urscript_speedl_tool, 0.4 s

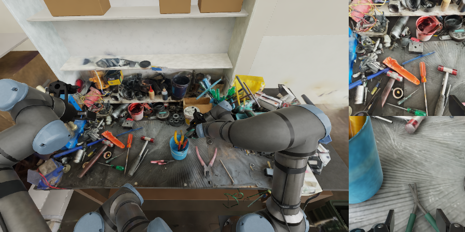R 78 876 586, -66 74 -10, -15 0 99, 58. L -395 502 416, -1 88 47, 100 0 1, 87. Camera 923, -2 76 65, 100 2 0

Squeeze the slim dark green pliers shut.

speedl(in_tool([-0.027, 0.011, 0.054, -0.03, 0.04, 0.02]), a=5) # right
rq_move(87) # right
speedl(in_tool([0.000, 0.000, 0.000, 0.00, 0.00, 0.00]), a=5) # left
rq_move(0) # left
